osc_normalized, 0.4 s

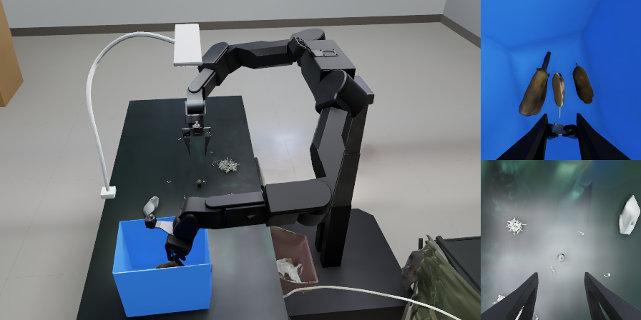R 442 8 153, 1 47 -88, 100 0 1, 51. L 526 479 130, 38 -7 -92, -18 -98 1, 31. Camera 432 1384 1056, -9 -82 -56, -99 11 0

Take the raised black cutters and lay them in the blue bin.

[0.010, 0.018, -0.090, -0.211, -0.001, -0.007, -0.04, 0.014, -0.001, -0.160, 0.008, 0.045, 0.019, 1.00]
